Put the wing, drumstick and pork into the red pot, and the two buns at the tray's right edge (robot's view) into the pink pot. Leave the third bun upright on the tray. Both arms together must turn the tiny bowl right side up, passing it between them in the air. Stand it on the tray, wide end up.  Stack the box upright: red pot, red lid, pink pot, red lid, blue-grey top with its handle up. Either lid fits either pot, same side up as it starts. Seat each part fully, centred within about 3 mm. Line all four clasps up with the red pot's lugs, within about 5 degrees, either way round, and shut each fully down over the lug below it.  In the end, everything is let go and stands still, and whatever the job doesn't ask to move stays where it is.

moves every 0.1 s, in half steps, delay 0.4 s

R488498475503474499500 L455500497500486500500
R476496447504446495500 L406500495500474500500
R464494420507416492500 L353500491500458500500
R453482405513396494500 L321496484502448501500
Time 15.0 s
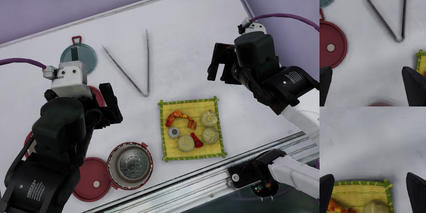C576 R549647322489576564598517496082 L463620292497557582599492509082

R447480397515384493500 L317490483502446501500
R445488390512380489500 L320490482502446501500
R447494386511376487500 L338494484502452501500
R448498382511376487500 L356494488502458501500
R451500379510374489500 L411492499502474501500
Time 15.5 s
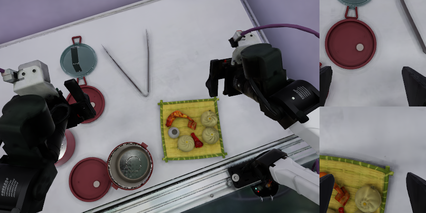C576 R545647311470575559595516529082 L440622292479558578595493531082

R452496377512374491500 L455488508504488501500
R457492386511382493500 L490478511508498503500
R460486395512390496500 L496472511508500503500
R471480431511422500500 L498472512508500503500
R480484459508450503500 L496472511510500501500
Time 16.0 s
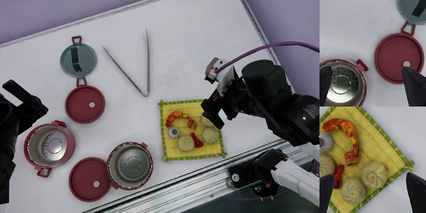C576 R536646291443576531555508583082 L411624287457560567581494558082

R490486480503474503500 L499476510508500501500
R491486488502484505500 L498488506
R490486492501488504500 L500490506
R489484494501490504500 L501492504
R491486495501492504500 L501494504
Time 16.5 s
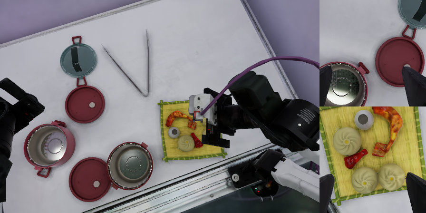C576 R531646276437578504510503599082 L410622288456559568581494558082

R493490495501494503500 L501496503
R498496495
hold
hold
hold
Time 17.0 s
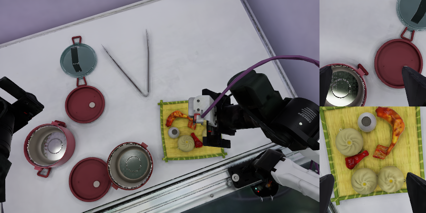C576 R530645275436577501505502600082 L410621288456558569581493558082

hold
R478526515506484494493
R456554529510466489493
R427588546517444481486
R409606561524428479490
R410596564527428482487
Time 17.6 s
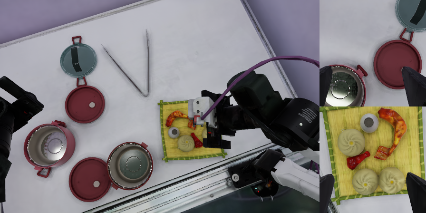C576 R530645275436577500502502600081 L410621289456558569581493558082

R419576563531432490493
R449542548529456497500
R476518532521474501500
R495504520515488501500
R501500515511494500500
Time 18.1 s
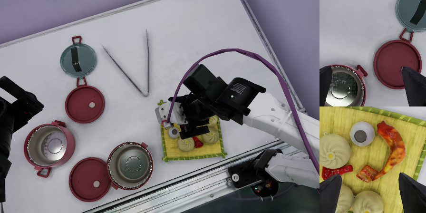C576 R517663280452586482468503595063 L410621289456558569581493558082

R502500513509498499500
R504502512507500498500
R503502510
R502502505
R503502503
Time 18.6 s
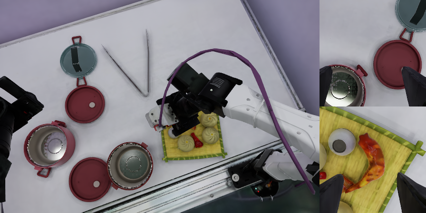C576 R513667284454587481454495588061 L410621289456558569581493558082

hold
hold
hold
hold
R503528503498504499494
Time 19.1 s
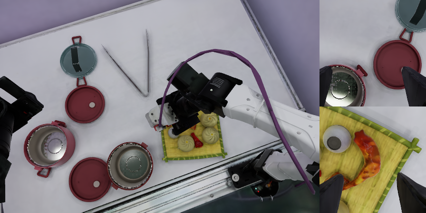C576 R513667285455588484453493588061 L410621289456557569581493558082

R504554508496504499494
R506572508496504499495
R505580504495504496500
R503574503
R499564504
R499554504
R501548503
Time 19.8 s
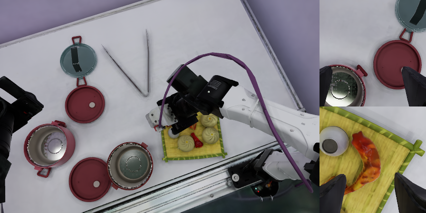C576 R513672286455588484454493588055 L410621289456557569581492558082

R502534501
R504524499
R504516499
R508516496
R510516495495502496500
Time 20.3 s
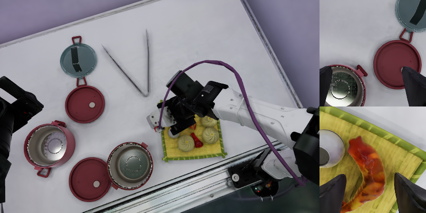C576 R513682286455588484454493588055 L410621289456557569581492558082

R511518493495502496500
R511516493495502496500
R508512494
R503504499
hold
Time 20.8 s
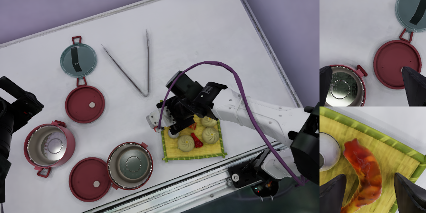C576 R512683287454588485454491588055 L410621289456557569581492558082

hold
R501500498498500499494
R501500498498500499494
R501500498498500499490
R501500496498500499494
R501500496
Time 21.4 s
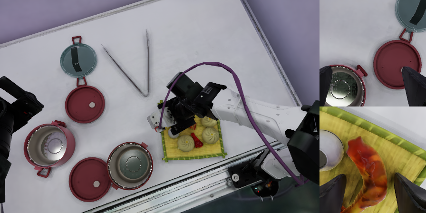C576 R513684286455588484454493589054 L410621289456557569581492558082

hold
R501500496
hold
R501500496498500499494
R501500496498500499494
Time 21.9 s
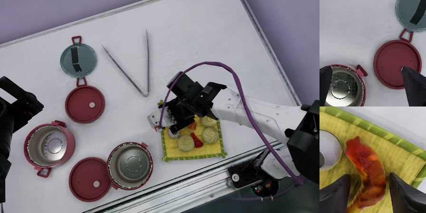C576 R513684287455588484455493589044 L410621289456557569581493558082

R501500496498500499491
R501500498498500499494
hold
hold
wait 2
R498498499500500500482
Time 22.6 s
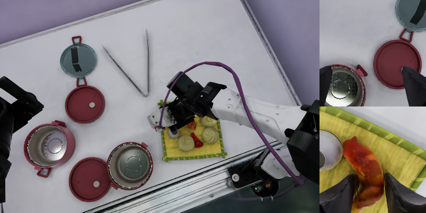C576 R513684287455588484455493589033 L410621289456557569581493558082

R498498499500500500482
R498498499502500501483
R498498499500500500483
R497498501502500501483
hold
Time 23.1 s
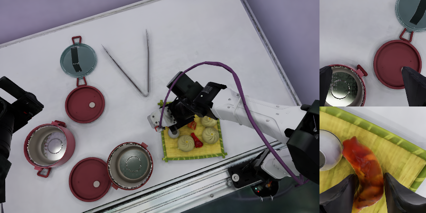C576 R513684287455588484455493589032 L410621289456557569581493558082

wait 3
R501468503
R502438501
R492406493
R476376490506500502490
R452350468508500503490
R436340442507498498490
R422358414505500491490
R419376398503502486490
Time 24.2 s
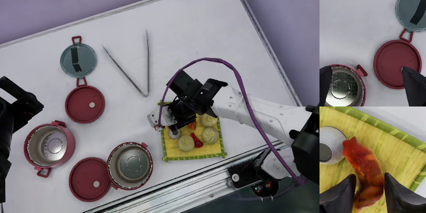C576 R514679285458589481456498590032 L410621289456557569581493558082

R413408391503506480490
R409438390502510475490
R405478389503512473490
R403500390505512474490
R420528413507512481490
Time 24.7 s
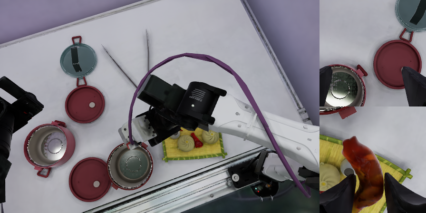C576 R496651271457588481451495587032 L410621289456557569581493558082

R436546435507512486490
R469536472507512492490
R480510497508510501490
R482486509507506509490
R482476509508502513490
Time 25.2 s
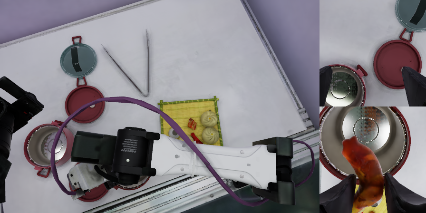C576 R477650248472594479450504586032 L410621289456557569581493558082

R482476509508500513490
R482476509508500513490
R483476507506500513490
R483478505504500512490
R487478502503500510490
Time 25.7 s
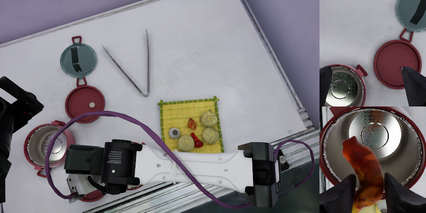C576 R476656245477596481454507589032 L410621289456557569581493558082

R492482499502498507490
R497484497
R501488496
R503494499
hold
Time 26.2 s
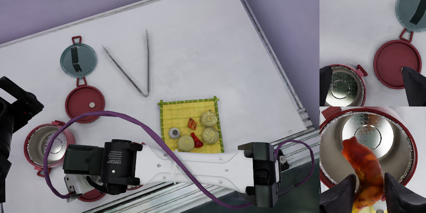C576 R474655246474595484455503589032 L410621289456557569581493558082

hold
R502504501
R502504501
R502504501
R502504501
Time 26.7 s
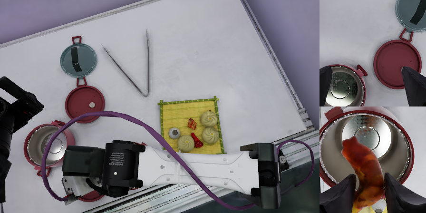C576 R473653246472595484454501589032 L410621289456557569581493558082

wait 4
R503524499
R504546499
R504562499
R503568499
R494558500
R489554500499502508490
R491556501499502508490
R494556500500500506490
R491552501500500506490
R489550500500500506490
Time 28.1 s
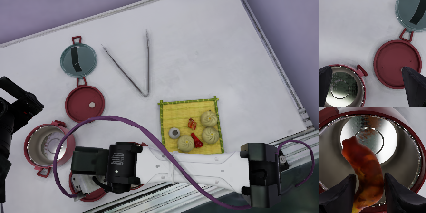C576 R475663246475596484454503589032 L410621289456557569581493558082

R491554501
R496558501
R497548501
R500538500
R502532501
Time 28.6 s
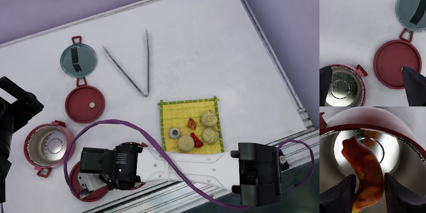C576 R475671246474595484454502589032 L410621289456557569581493558082

R504530499
R508532501
R511532500
R511530500498502495514
R506522500499502496514
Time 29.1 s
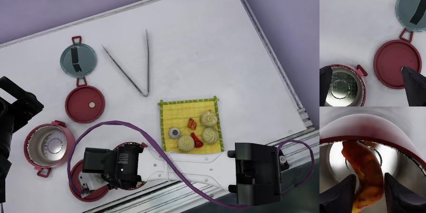C576 R473675246470594484454500589032 L410621289456557569581493558082

R502516501499502497512
R500510500
R502506501
hold
hold
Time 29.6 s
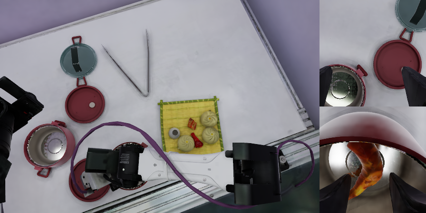C576 R474677246471595484454501589044 L410621289456557569581493558082

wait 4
R503464499
R503428499
R500388500
R495356502
R512340513501506504500
R536338523499512502500
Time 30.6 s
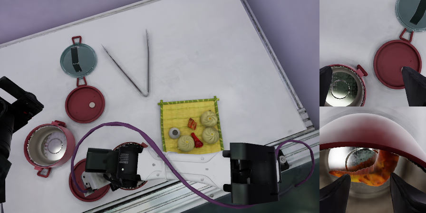C576 R474678246473595484454502589045 L410621289456557569581493558082

R569340545500526500500
R590330565501536504500
R617366590500552511507
R636408602504562514507
R647474600504566514508
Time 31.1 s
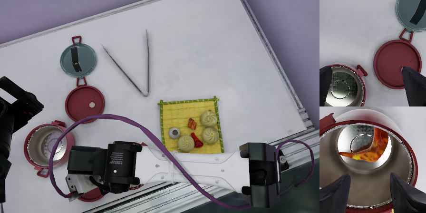C576 R473658247472595484456502590045 L410621289456557569581493558082

R634520595505566515500
R609556587508562520505
R594572584511560523500
R583578578512558525505
R577576578515558529500
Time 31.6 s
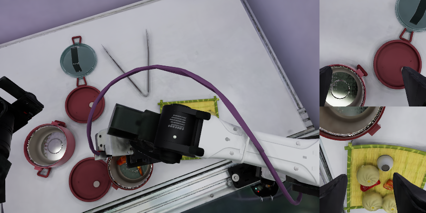C576 R497644263467594492487504599053 L410621289456557569581493558082

R557562568518550527500
R544550562517542525500
R510516550518526521500
R491494539517516519500
R479478531516508516500
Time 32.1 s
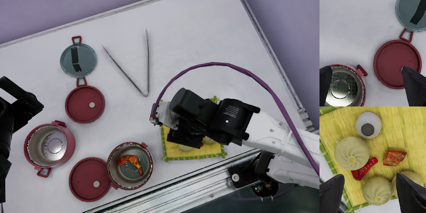C576 R523664274464593504524505597059 L410621289456557569581493558082

R483476524512504513500
R490480518510504508500
R493482514511502506500
R495484513509502505500
R496488511507502505500
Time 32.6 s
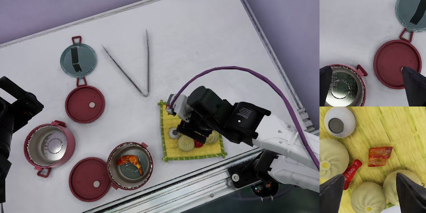C576 R527670279459590513537504593059 L410621289456557569581493558082

R498494506
hold
hold
hold
hold
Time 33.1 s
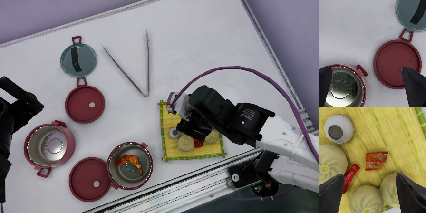C576 R526668281456588517538501593059 L410621289456557569581493558082

R505526504500506500493
R512554508501512498493
R513570507501512498494
R510572508501510498500
R499562510
R492556510
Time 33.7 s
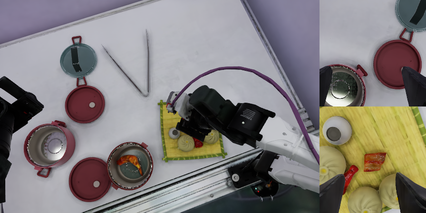C576 R526669282456588518539501592055 L410621289456557569581493558082

R492548510
R493540508
R494526506
R496516505
R499510504
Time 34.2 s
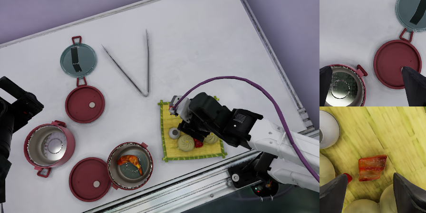C576 R528681282458589520543500590052 L410621289456557569581493558082

R502510501
R505512498
R505512498
R505510498
R503504499
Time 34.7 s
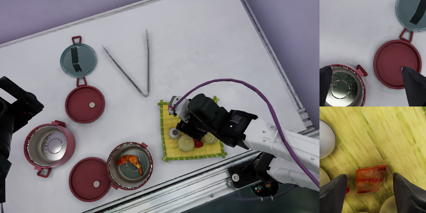C576 R527684283456587521543500590052 L410621289456557569581493558082

hold
hold
hold
R503502499498500499494
R503500499498500499494
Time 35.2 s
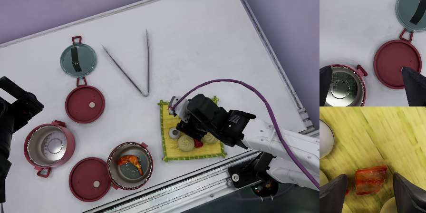C576 R527685283457588521543500590052 L410621289456557569581493558082

R503500499498500499490
R501500496498498499494
R501500496498498499491
R501500496498498499494
R501500498498500499491
R501500498501500498494
hold
